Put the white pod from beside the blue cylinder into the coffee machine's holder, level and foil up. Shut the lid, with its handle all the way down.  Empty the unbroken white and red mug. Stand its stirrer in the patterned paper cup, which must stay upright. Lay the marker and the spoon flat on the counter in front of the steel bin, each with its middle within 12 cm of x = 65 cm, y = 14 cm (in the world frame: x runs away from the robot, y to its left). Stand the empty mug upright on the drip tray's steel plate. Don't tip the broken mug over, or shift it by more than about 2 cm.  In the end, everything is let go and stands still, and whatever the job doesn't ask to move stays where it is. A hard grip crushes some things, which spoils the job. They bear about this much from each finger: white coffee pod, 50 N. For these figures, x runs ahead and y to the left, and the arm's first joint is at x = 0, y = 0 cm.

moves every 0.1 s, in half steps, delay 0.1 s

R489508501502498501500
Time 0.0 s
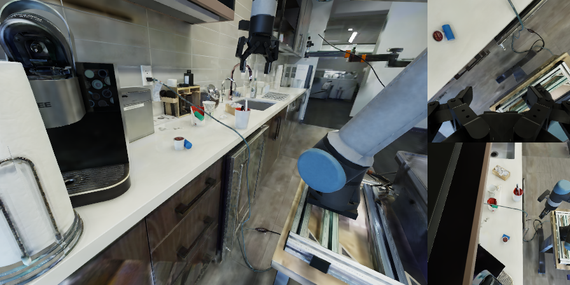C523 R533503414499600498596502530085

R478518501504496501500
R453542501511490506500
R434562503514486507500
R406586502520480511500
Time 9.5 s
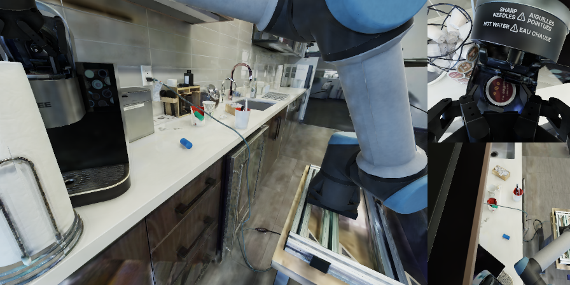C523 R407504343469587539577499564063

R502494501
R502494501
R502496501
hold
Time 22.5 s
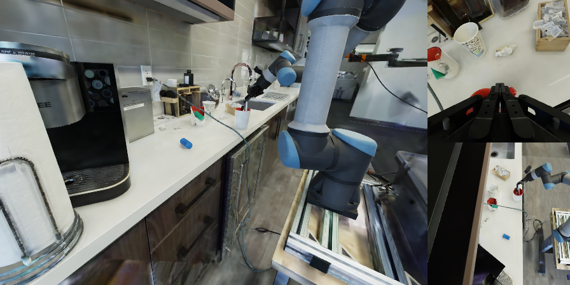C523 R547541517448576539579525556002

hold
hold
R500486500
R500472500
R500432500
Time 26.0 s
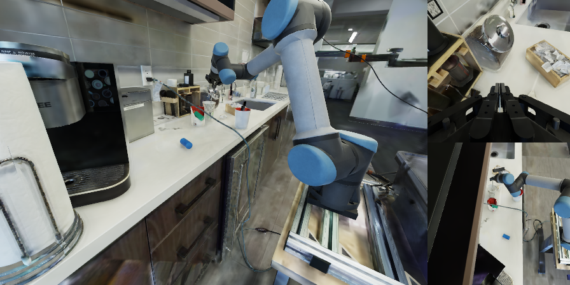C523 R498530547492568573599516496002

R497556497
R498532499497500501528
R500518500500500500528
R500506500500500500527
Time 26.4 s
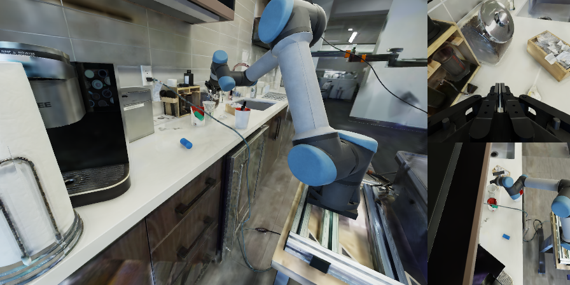C523 R498538547491569572599517496009

R500506500500500500514
R500506500
R500506500
R500504500
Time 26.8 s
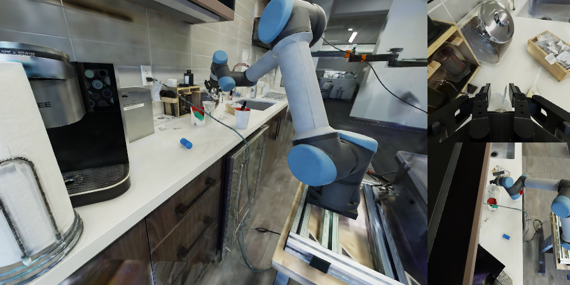C523 R498538547491568573599517496030

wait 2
R501490492
R502476482
R512454458498502499500
R523438438496502499500
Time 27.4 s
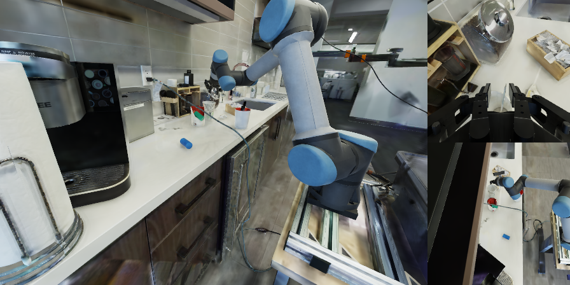C523 R498537545492569572599516496030

R552458421491506497504
R576486414487508494500
R603518404482510492509
R615528400480510491505
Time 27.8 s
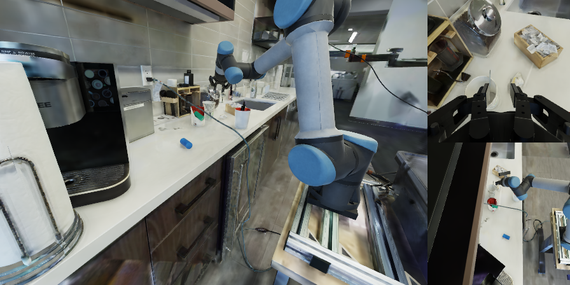C523 R508532531496574567599513491034

R622536396478512490509
R622536398478512490505
R610530407480512491508
R599526420482510492500
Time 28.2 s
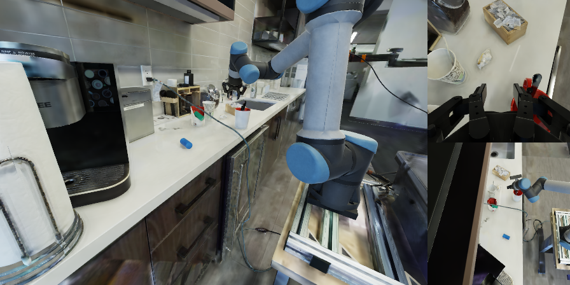C523 R530540512505583556598505483043

R568516443489508494505
R546510463493504496500
R520502484
R511496493
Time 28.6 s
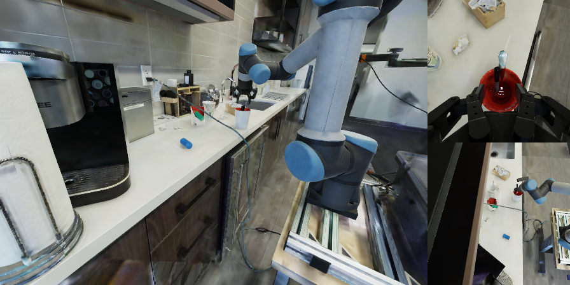C523 R541544502511586549598500479048

R503494499
R503494499
R502494501
R502494501
R502494501
hold
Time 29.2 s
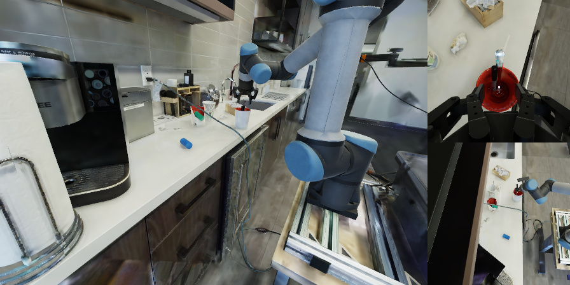C523 R542544502511586549598500479048

hold
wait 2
R504494514
R505490527
R512482557500504500500
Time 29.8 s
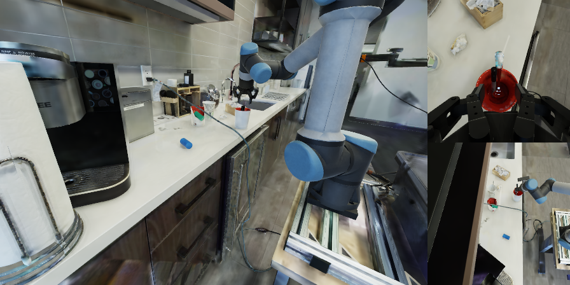C523 R543543503511586549598500479048

R517480575
R516500571497504501488
R511524554497502501488
R506536532498500499488
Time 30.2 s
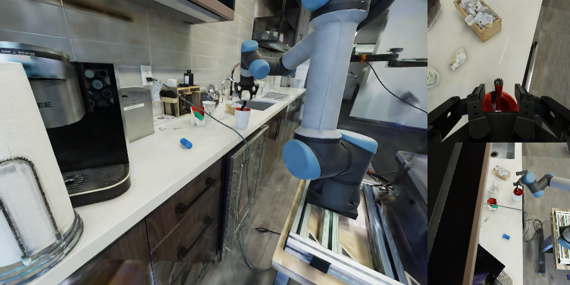C523 R545540515512586549597500476042

R505532523
R501520509500500500489
R501512504499500502490
R497506501499500502466
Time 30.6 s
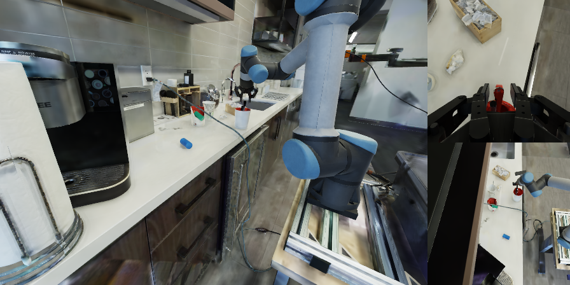C523 R546544518512586549597500476030

R500506500498500499475
R498506499498500499476
R498506499500500500484
R497504501500500500484
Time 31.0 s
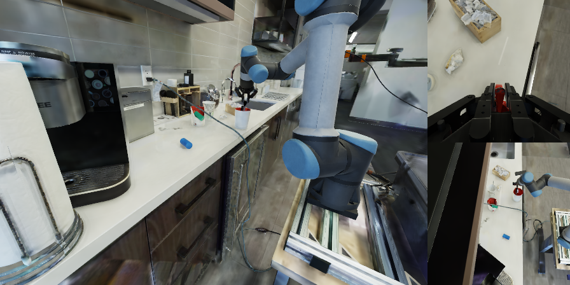C523 R546545519512587549597500476016

R500504500500500500484
hold
hold
hold
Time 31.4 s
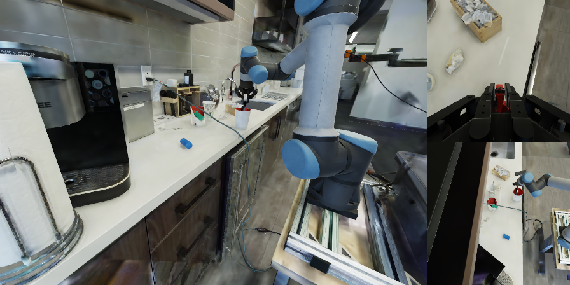C523 R546545519512587549597500476016

hold
R501488503
R501474504
R503438510
R504410514
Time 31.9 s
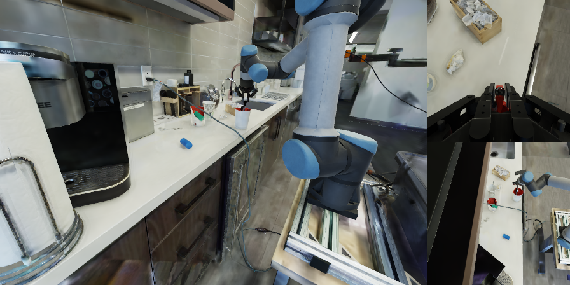C523 R546543519512587548597500476016

R506376519
R507364522
R495380509497502501490
R480406495494502504490
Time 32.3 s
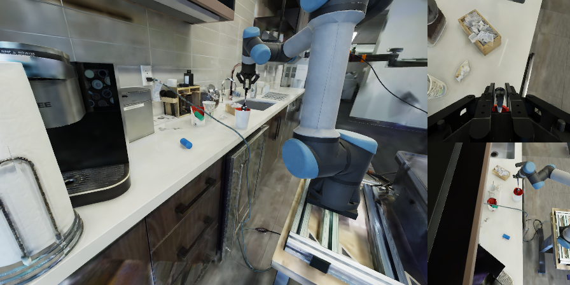C523 R547523522512587548597500476016

R446446467487504506490
R425468447482506509490
R397496425473508512490
R387506415470510515490
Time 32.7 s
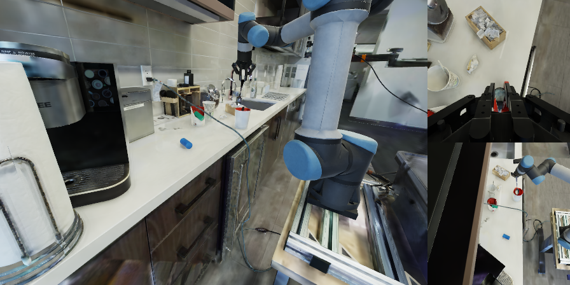C523 R537514516510592539596501473016

R379524408468510514490
R380532406468510514490
R383548409466508514490
R387554411466510514490
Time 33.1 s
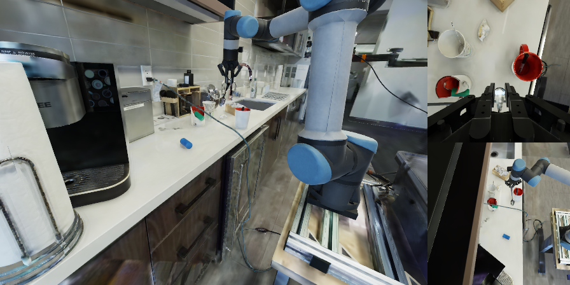C523 R516519499503598519594503467016

R391564412466510514490
R393568413468510514490
R394572413468510514490
R394572413468510514490
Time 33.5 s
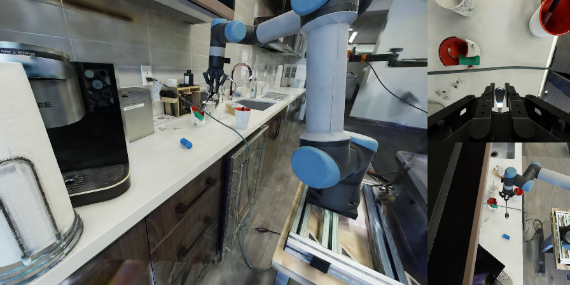C523 R496530483495600497592504460016

R394572413466510514490
R394574413466510514490
R394574413468510514490
R394574413468510514490
